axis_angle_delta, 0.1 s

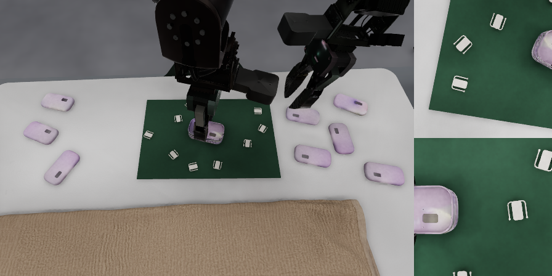R 410 -17 34, 0 0 -100, 95 -30 0, 47. L 368 189 80, 3 -24 -97, -99 -14 0, 29. Camera 715 -23 559, -47 1 -88, 4 100 -1

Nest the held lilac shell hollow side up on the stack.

right rotation: -0.26 0.15 -0.95 0.1; gripper: 3.8
left position: 0.0 0.0 0.0; rotation: -0.24 -0.95 0.19 0.1; gripper: 2.9
